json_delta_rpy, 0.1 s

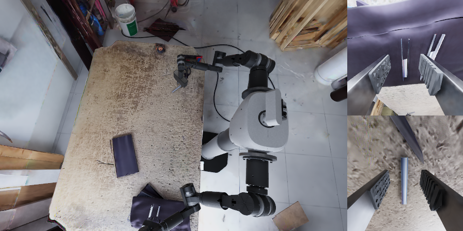R 475 -435 43, -1 0 -100, -77 64 1, 45. L 480 653 113, -1 -18 -98, 100 -8 0, 43. Camera 419 311 1436, 5 -30 -95, -99 -16 0

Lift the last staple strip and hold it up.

{"left": {"grip": 0.54}}
